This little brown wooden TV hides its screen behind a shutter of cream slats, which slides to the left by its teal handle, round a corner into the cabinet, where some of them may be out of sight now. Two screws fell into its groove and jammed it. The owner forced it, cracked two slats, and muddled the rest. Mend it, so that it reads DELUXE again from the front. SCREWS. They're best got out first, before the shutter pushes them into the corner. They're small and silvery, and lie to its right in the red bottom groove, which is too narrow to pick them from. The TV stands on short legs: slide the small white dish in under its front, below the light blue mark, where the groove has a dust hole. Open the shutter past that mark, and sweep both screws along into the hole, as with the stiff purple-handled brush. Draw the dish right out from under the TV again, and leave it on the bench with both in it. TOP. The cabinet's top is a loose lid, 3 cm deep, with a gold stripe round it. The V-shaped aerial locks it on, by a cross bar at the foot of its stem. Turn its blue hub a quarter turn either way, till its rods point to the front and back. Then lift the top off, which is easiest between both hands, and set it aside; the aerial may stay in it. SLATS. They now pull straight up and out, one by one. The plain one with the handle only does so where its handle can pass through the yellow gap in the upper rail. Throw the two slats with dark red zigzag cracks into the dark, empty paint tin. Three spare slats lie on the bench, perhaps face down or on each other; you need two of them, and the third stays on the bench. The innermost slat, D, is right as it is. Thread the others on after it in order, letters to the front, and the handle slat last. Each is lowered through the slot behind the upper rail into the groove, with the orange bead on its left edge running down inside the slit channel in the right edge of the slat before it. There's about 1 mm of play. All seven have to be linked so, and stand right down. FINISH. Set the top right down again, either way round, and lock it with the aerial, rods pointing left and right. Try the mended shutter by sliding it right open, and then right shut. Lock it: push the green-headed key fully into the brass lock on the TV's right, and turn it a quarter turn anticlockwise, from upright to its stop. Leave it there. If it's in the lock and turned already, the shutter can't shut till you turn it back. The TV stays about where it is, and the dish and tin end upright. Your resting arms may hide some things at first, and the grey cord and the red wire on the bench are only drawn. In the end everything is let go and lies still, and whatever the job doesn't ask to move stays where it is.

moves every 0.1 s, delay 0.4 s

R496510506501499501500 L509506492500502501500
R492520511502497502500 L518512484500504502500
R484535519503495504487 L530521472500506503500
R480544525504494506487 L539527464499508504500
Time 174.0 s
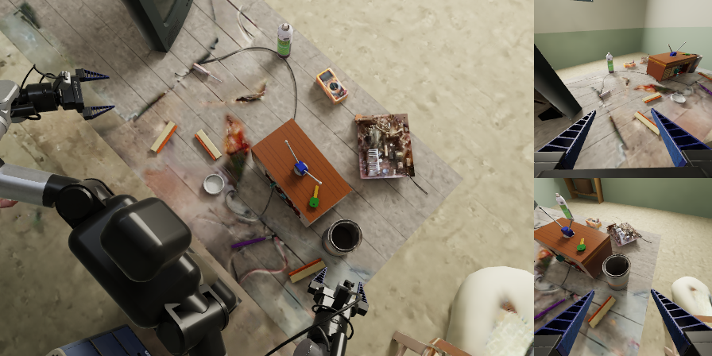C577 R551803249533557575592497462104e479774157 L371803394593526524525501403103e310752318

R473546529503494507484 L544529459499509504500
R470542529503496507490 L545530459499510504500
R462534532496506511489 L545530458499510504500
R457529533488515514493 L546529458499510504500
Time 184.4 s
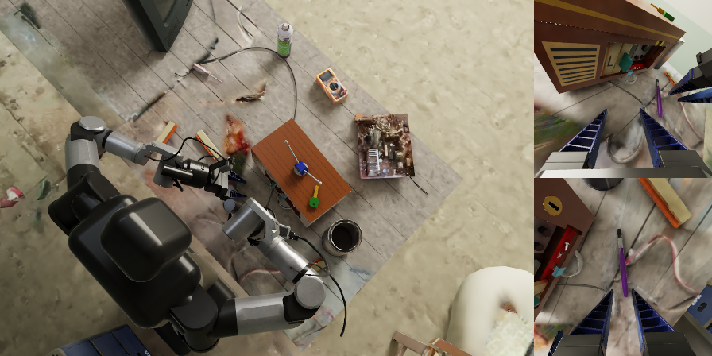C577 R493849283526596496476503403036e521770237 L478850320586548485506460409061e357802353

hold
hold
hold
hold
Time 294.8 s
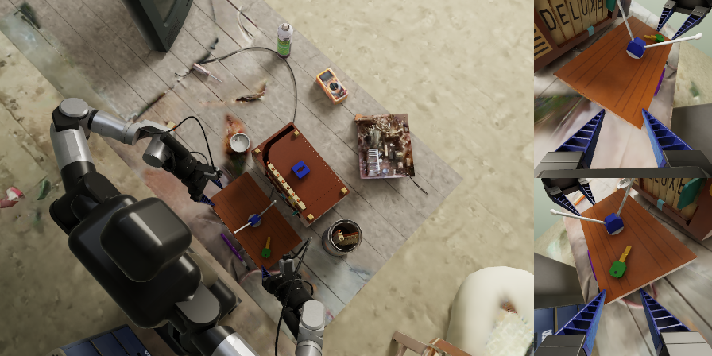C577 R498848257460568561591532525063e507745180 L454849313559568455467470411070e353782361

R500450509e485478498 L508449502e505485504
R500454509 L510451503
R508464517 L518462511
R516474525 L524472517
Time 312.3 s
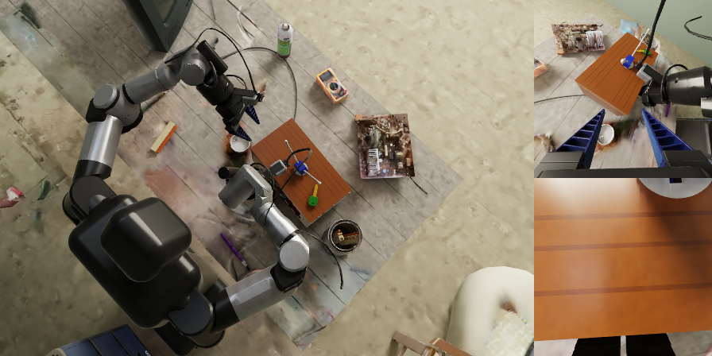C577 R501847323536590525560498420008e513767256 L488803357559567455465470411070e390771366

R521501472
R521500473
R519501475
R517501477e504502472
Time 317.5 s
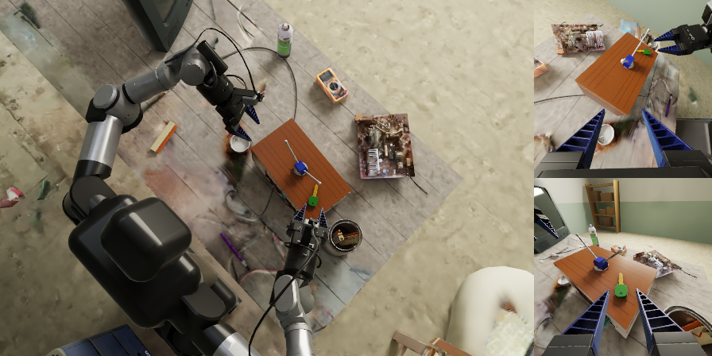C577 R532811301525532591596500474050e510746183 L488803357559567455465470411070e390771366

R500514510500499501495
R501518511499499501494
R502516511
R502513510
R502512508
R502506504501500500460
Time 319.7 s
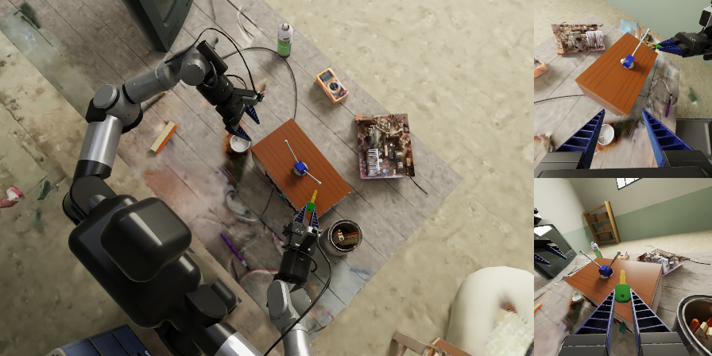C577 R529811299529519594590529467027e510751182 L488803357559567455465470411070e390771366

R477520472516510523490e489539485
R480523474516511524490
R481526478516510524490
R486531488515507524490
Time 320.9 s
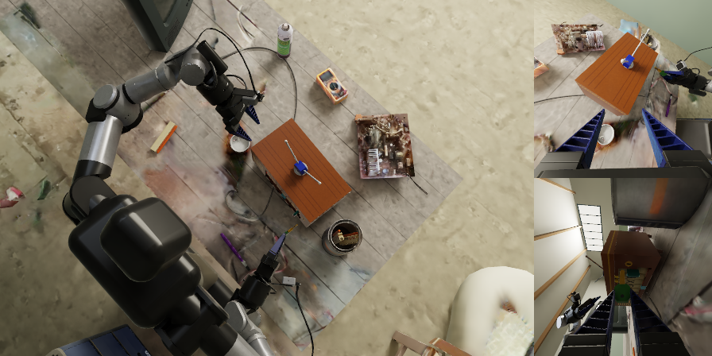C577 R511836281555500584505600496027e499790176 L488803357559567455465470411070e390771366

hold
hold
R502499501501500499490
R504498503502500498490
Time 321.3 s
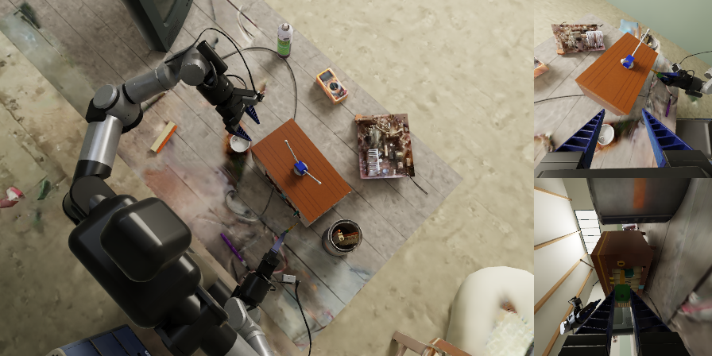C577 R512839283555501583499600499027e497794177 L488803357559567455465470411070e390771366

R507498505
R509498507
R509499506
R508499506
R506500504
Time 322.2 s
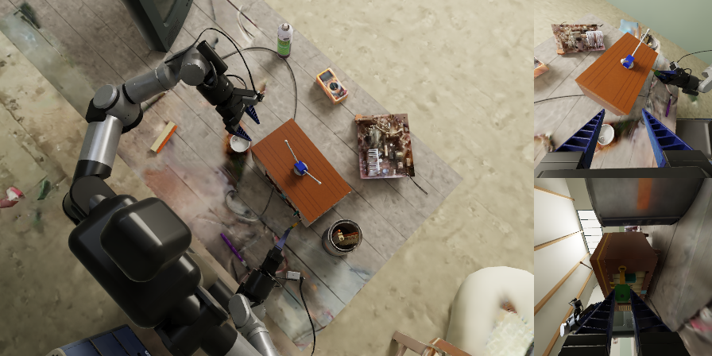C577 R515839285555499583501600501027e498795178 L488803357559567455465470411070e390771366

hold
hold
hold
hold
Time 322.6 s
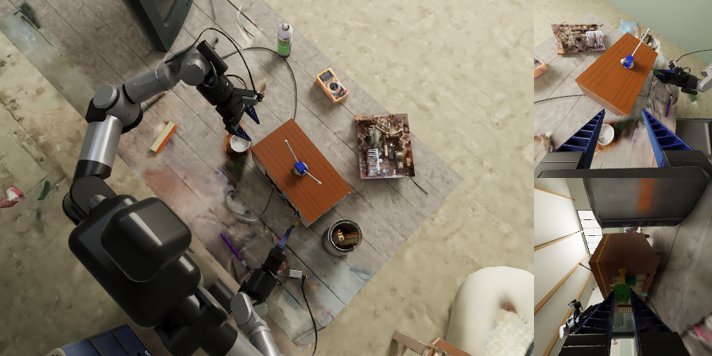C577 R517839286555499583501600501027e499795179 L488803357559567455465470411070e390771366

hold
R505499504
R509499507
R508499506
R506500505
R504500504
R504499503
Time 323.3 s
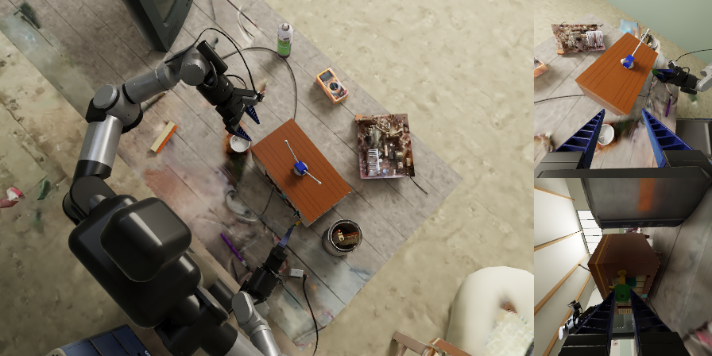C577 R518839288555499583501600501027e499795180 L488803357559567455465470411070e390771366

R502499502496500496490
R502500501491500493490
R502499501486500490490
R502499501483500487490
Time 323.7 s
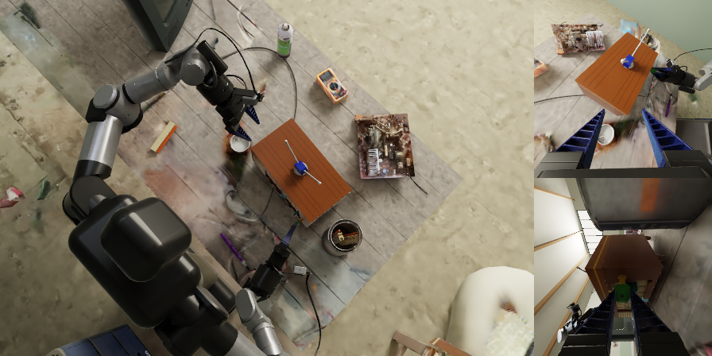C577 R520839289555499583501600501027e500795181 L488803357559567455465470411070e390771366

R502498501483500487490
R502498501484500488490
R502498501483500487490
R502498501483500487490
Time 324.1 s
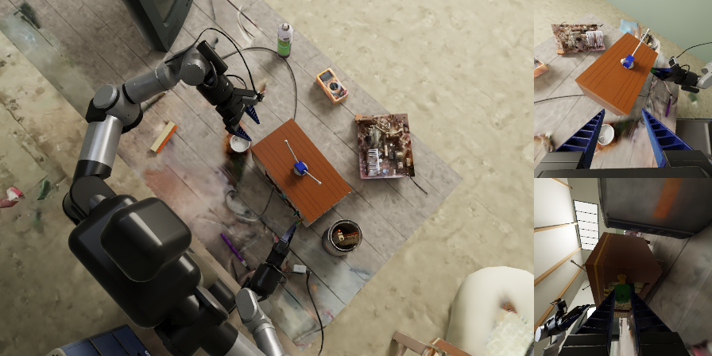C577 R521839289555505583514598485027e501792180 L488803357559567455465470411070e390771366

R502498502483500487490
R502498502483500487490e501501502
R502497501484500487490e500504503
R502497501484501487490
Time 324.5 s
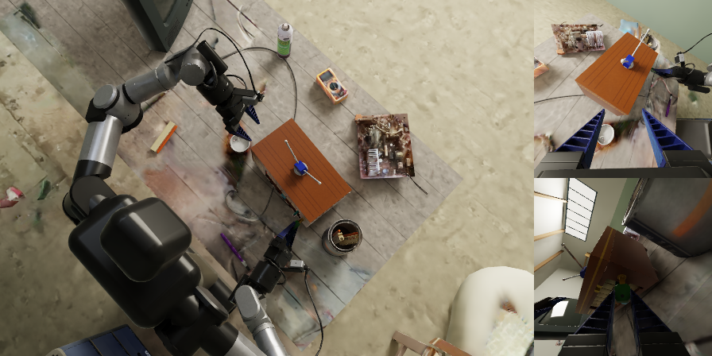C577 R521839289557515581533586460027e503788180 L488803357559567455465470411070e390771366

R502496501484501486490
R502496501484500487490
R502496501484500487490
R502496502484500486490
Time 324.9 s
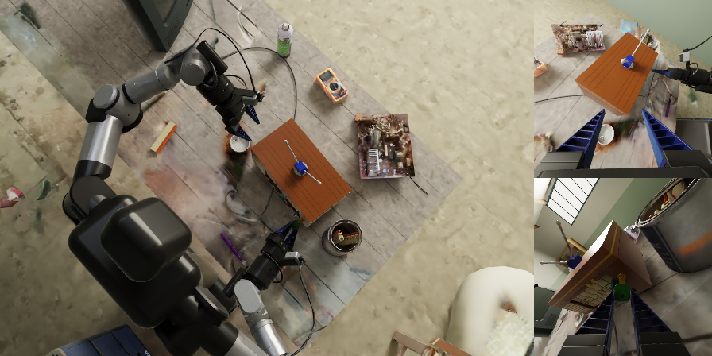C577 R521839289561525576548564440027e505789182 L488803357559567455465470411070e390771366

R502496502484500486490
R502496502484500486490e496522517
R501496502484500486490e494523517
R501496502485501487490
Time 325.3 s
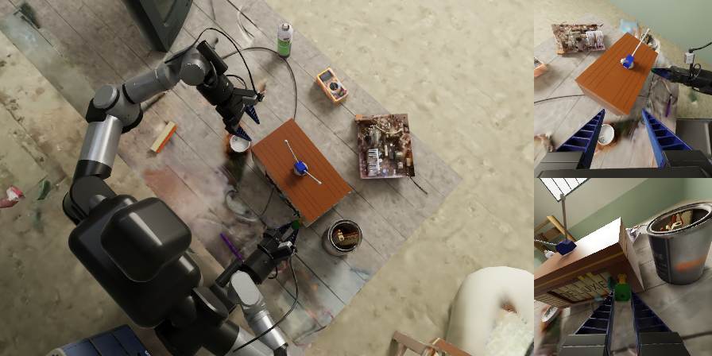C577 R521839289566531568558536427027e506793187 L488803357559567455465470411070e390771366

R501496502488501489490
R501496502492500492490
R501496502497500496490
R501497502e496504498
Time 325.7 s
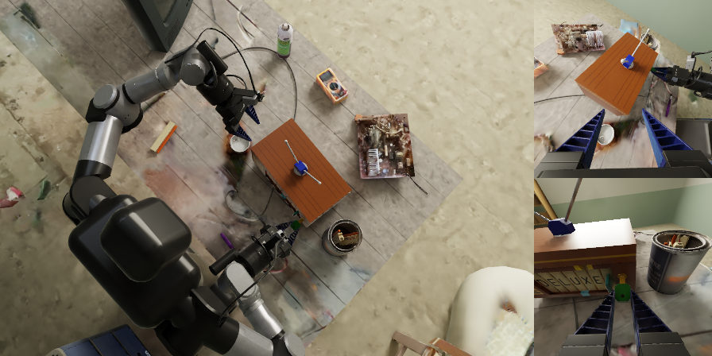C577 R521839289573534560563504422027e505801194 L488803357559567455465470411070e390771366

R501497502e496503497
R501497502
R501497502
R501497502
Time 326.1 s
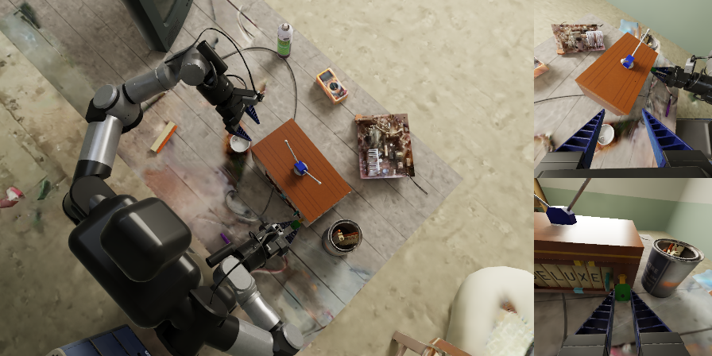C577 R521839289576534556562490422027e504805199 L488803357559567455465470411070e390771366

R501497502
R501497502
R501497502
R501497502
R501497502
R501497502
R501497502
R501497502500499499516
R501497502500499499516
R501498502501500499513
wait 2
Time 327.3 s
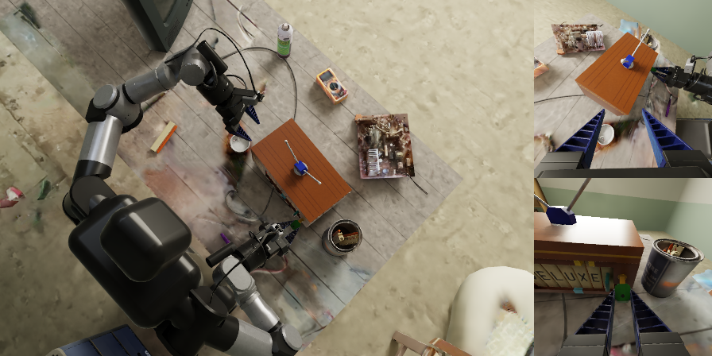C577 R521839289576534556562490422028e503805198 L488803357559567455465470411070e390771366

hold
hold
R500487501503499496500
R500474503507499492500
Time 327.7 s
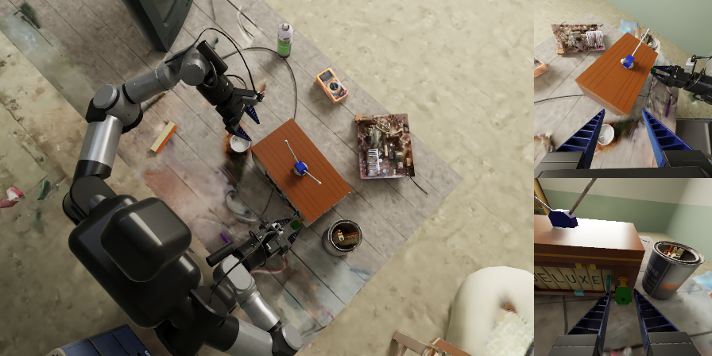C577 R521838290576532556562490422042e503806198 L488803357559567455465470411070e390771366

R499473503507499491500
R499476503506499492500e490506491
R499487502504499496500e491506491
R500497499
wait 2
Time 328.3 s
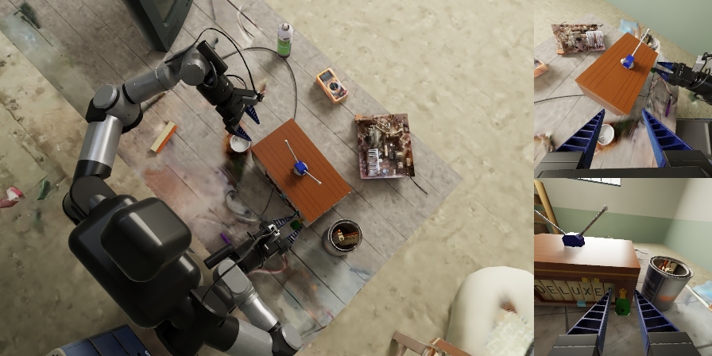C577 R521829291578519560562490422042e503806198 L488803357559567455465470411070e390771366

hold
hold
hold
hold
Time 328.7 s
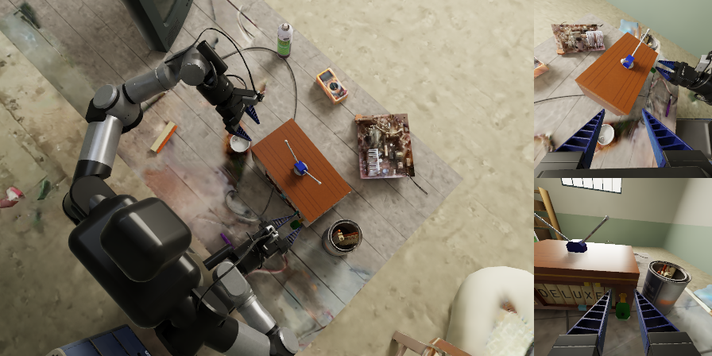C577 R521827291578516560562490422042e501807196 L488803357559567455465470411070e390771366

hold
hold
hold
hold
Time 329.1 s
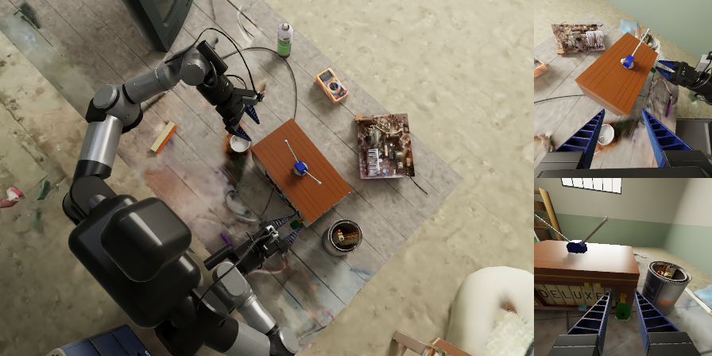C577 R521827291578516560562490422042e501807196 L488803357559567455465470411070e390771366

hold
hold
hold
hold
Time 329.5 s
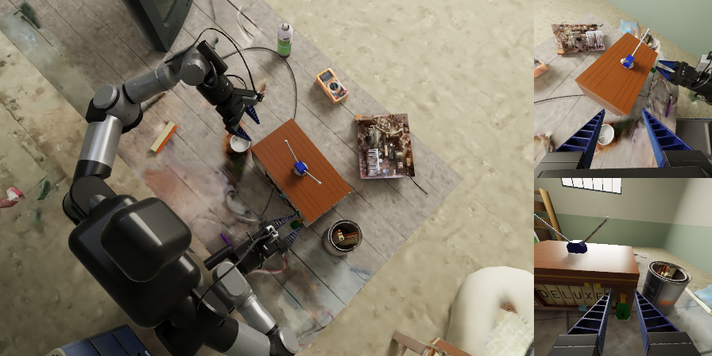C577 R521827291578516560562490422042e501807196 L488803357559567455465470411070e390771366

hold
hold
hold
hold
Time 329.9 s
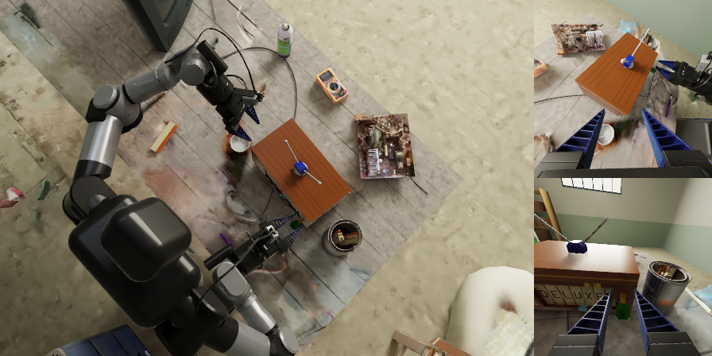C577 R521827291578516560562490422042e501807196 L488803357559567455465470411070e390771366

done
